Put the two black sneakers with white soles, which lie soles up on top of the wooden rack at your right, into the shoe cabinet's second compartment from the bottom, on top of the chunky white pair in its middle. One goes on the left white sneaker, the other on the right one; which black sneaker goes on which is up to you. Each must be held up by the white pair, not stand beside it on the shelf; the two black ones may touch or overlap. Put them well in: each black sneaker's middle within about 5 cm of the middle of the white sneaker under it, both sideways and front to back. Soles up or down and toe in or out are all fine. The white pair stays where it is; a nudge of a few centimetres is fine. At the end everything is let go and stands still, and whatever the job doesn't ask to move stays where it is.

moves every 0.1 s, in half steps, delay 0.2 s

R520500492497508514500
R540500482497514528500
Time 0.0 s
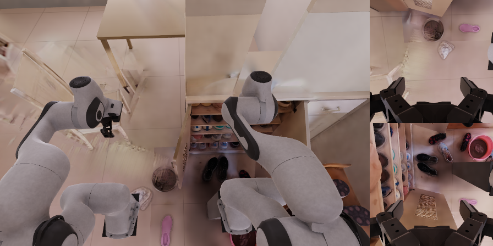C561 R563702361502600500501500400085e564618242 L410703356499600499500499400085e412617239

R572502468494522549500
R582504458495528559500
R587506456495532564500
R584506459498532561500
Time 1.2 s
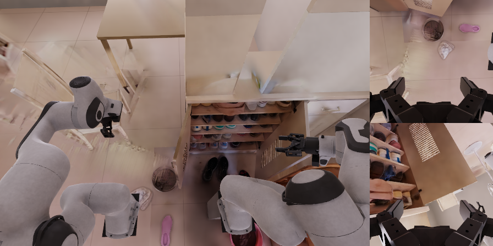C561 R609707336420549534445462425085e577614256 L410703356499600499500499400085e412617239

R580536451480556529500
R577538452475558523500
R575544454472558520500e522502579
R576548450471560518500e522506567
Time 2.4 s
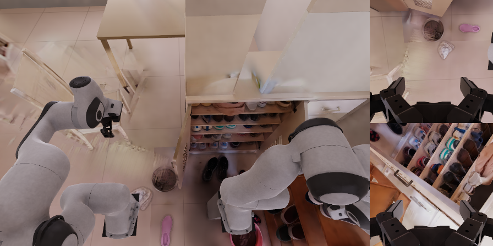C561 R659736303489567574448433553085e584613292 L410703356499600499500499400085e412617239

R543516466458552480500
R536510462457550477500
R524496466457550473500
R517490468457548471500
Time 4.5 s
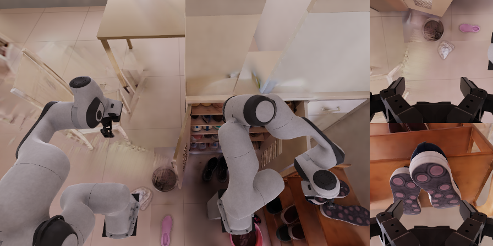C561 R672744284556583497505500600085e554641343 L410703356499600499500499400085e412617239

R499556502e536526519
R502544501
R503534497
R503524499
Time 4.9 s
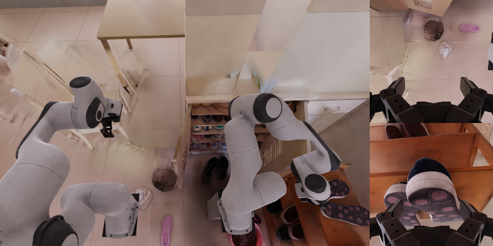C561 R671756284556582497505500600085e562647348 L410703356499600499500499400085e412617239

R501520503
R500514500
R501510498
R501502498501500498460e508492496
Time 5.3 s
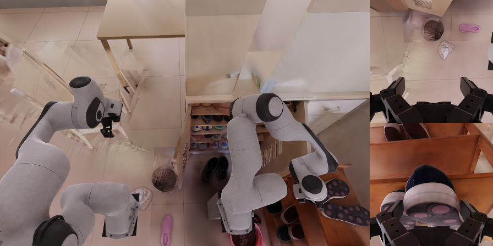C561 R672761284557582497505500600085e564651350 L410703356499600499500499400085e412617239

R500498500501500498460e507488492
R501498498500502500460
R501500498500502500461
R501500498498500499461
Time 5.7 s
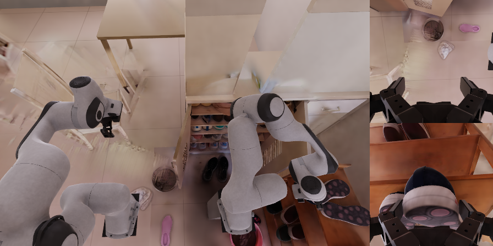C561 R672762284557582497505500600082e565651350 L410703356499600499500499400085e412617239

hold
hold
R500492500
R501484503
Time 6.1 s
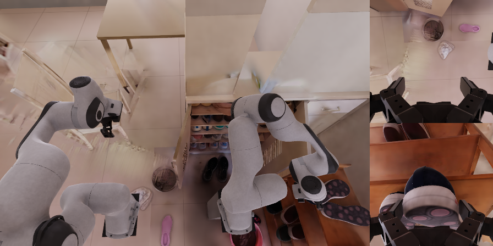C561 R672762284557582497505500600081e566650349 L410703356499600499500499400085e412617239

R502480520500506500490
R501482534502508501490
R502488551500510500490
R500494555500514500490
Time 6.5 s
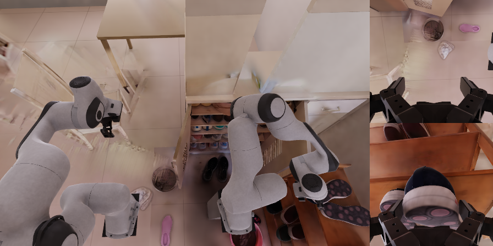C561 R672759286557582495508500600081e564648348 L410703356499600499500499400085e412617239

R500502555500514500490e497478484
R503506554500512500490e509480486
R504510533500510500490
R502512518499506502490
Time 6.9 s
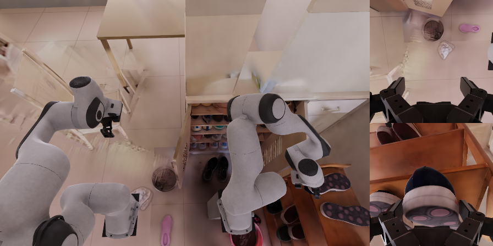C561 R672759297557582491517500599081e561644346 L410703356499600499500499400085e412617239

R500512506
R501508503
R502504501499500497514
hold
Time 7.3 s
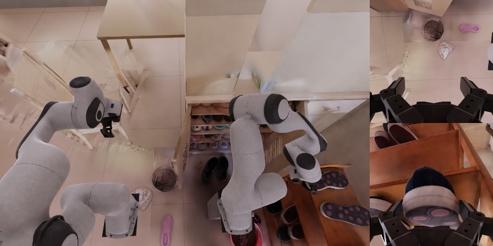C561 R672761301556582488521500598081e563643345 L410703356499600499500499400085e412617239

hold
R499496504
R499492504
R499488502
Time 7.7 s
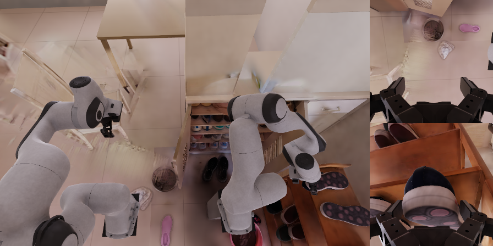C561 R673762300556582488521500598085e563645346 L410703356499600499500499400085e412617239

R497466501
R498446499
R502430488501500498500
R507428473499498496500
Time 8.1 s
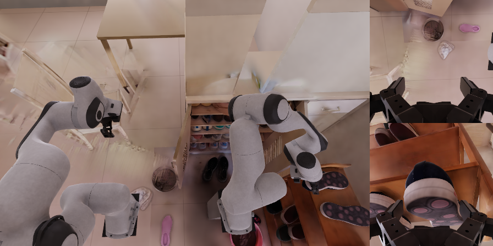C561 R673757300557581488521500598085e563641343 L410703356499600499500499400085e412617239

R514436454498496493500
R515444450499496491500
R521470439499496491500
R526492431499496491500
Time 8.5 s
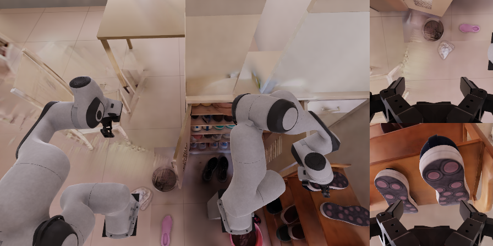C561 R676743294560579488520500598085e561631335 L410703356499600499500499400085e412617239

R530508424499498491500
R532508424498498493500
R531510428497498495500
R530512430499498496500
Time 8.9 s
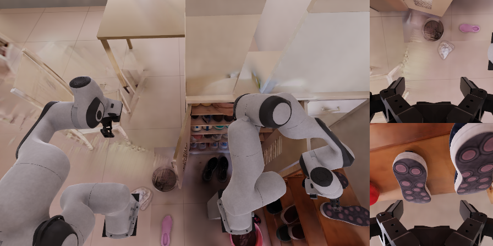C561 R681741279565575488519500598085e564637341 L410703356499600499500499400085e412617239

R518510460
R508504490
R500498513
R497500509
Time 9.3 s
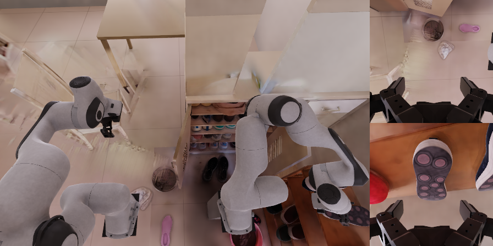C561 R685743267567574488518500598085e575642344 L410703356499600499500499400085e412617239

hold
hold
hold
hold
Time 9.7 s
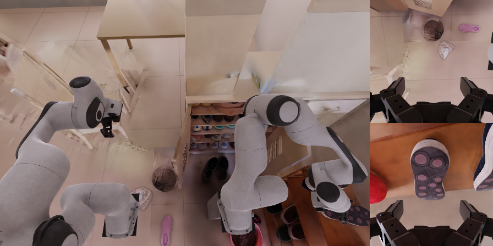C561 R685743268567574488518500598085e574642344 L410703356499600499500499400085e412617239

hold
R501530498498498499500
R503560499498494499500
R502580494
R506574494501496498500
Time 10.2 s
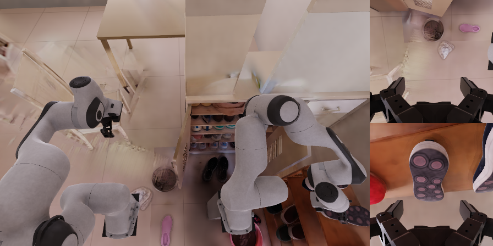C561 R685746268567573489516500599085e576645345 L410703356499600499500499400085e412617239

R506562500
R502556501
R501544498
R502536501
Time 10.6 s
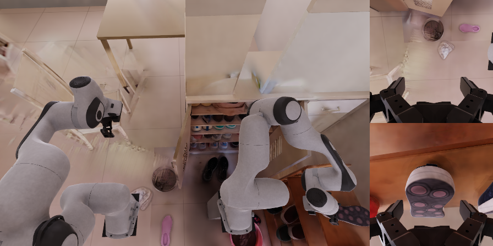C561 R685760268568573491514500599085e584656350 L410703356499600499500499400085e412617239

R503528499
R503526499
R502518501
R502512501
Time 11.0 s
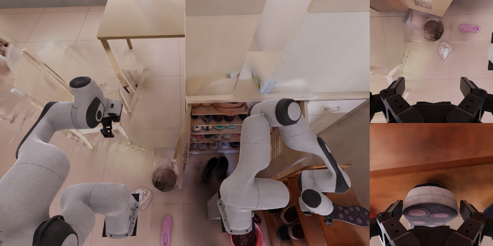C561 R685768267568573491514500599085e587662352 L410703356499600499500499400085e412617239

R502502501500500500460
R503498499500498500460
R501498498500500500460e496510505
R500498500500500500468e494510504
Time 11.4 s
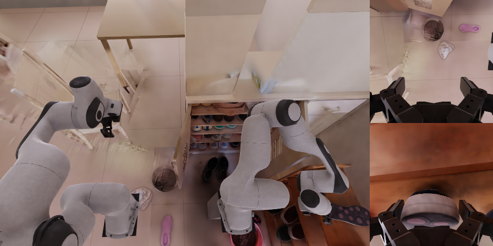C561 R685770267568573491514500599078e588664352 L410703356499600499500499400085e412617239

R500498500499500502468
R500498500499500502468
R500486500
R500472500
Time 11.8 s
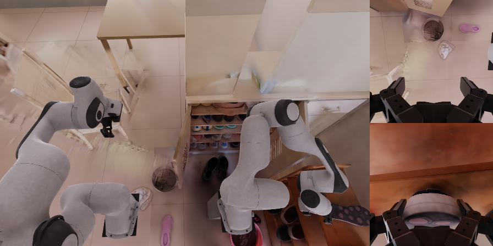C561 R686770267568573490513501599074e587665353 L410703356499600499500499400085e412617239

R499440502501500498490
R499418504501500496490
R497408503499500496490
R497410503499500496490
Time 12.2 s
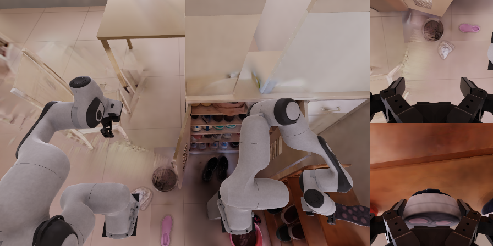C561 R686763267568573490514500599074e585660351 L410703356499600499500499400085e412617239

R497434503
R497456503
R498482499
R501492498
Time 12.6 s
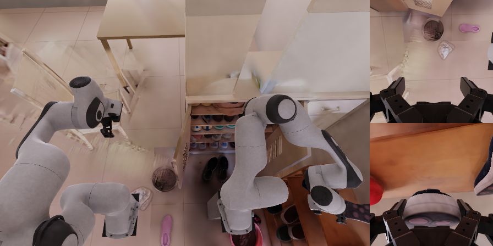C561 R686747267570571490514500599074e577650348 L410703356499600499500499400085e412617239

hold
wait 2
R496498501502486501490
R492494499502472501490
R479484495505456497490
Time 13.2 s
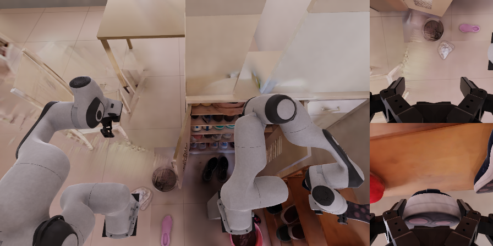C561 R686746267570571490514500599074e576649348 L410703356499600499500499400085e412617239

R472480495506446496490
R463476502509442492490
R460474501508444490490e547448448
R450468510507444485490e541446442
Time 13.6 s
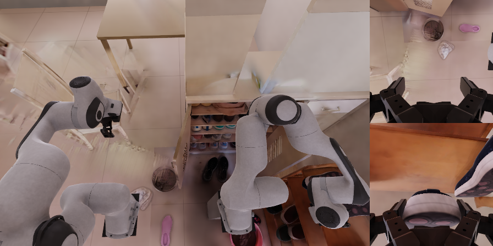C561 R681743268569570517478497598074e579644344 L410703356499600499500499400085e412617239

R444464515508444484490
R435460518510444484490
R430458520510446484490
R425454523511446480490
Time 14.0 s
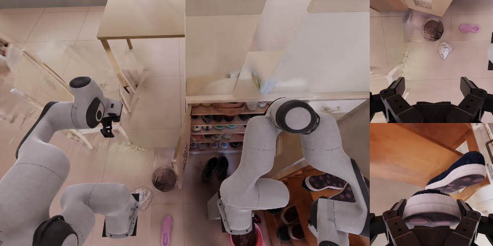C561 R670737272562562548440497580074e587635333 L410703356499600499500499400085e412617239

R418454529513446481490e516452427
R413460534514446484490e510454427
R409464537514446484490
R405496548508444488490
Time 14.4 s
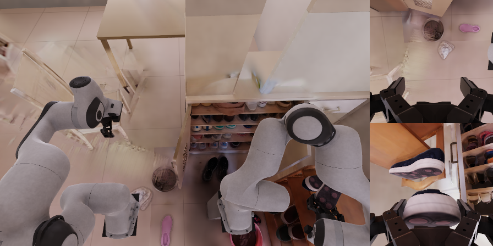C561 R653728278544550575413502550074e593628322 L410703356499600499500499400085e412617239

R405526556503442492490
R423570565494450500490
R442596565488458504490
R459616566482468504490
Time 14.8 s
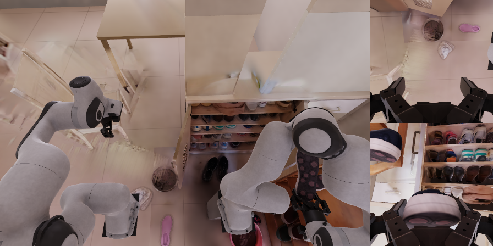C561 R633730288513544589401507511074e594623314 L410703356499600499500499400085e412617239

R467618567482474502490
R471620562482480502490e521514507
R471620562484484503490e532524513
R475618561485490501490
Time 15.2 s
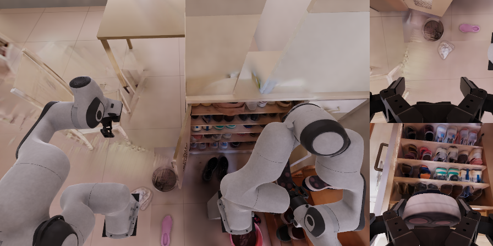C561 R623754302490556582401503486074e596627318 L410703356499600499500499400085e412617239

R471620560487492502490
R466624562487492502490
R470624564489494501490
R472620562492500497490e526584553
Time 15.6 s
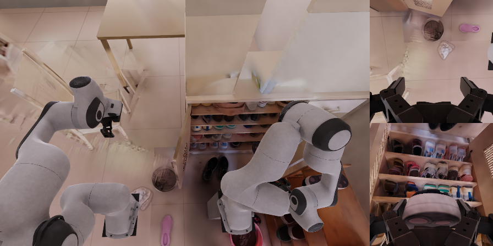C561 R618775313483563575402499478074e601634324 L410703356499600499500499400085e412617239

R471620562494502498490e527586545
R471620562497504497490
R472620564
R469622567499506497490
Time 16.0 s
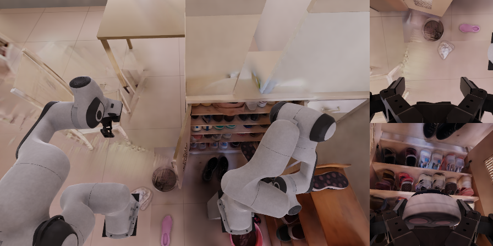C561 R610803327481569570403498476074e606655339 L410703356499600499500499400085e412617239

R471620568499508496490
R478602560501508496490
R481586550503506497490
R491560533501504496490
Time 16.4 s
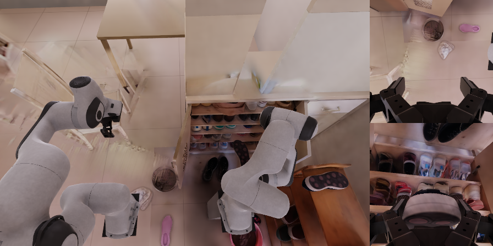C561 R603827341485569570402499480074e606675347 L410703356499600499500499400085e412617239

R490542524501504498490
R494518511
R499504504
hold
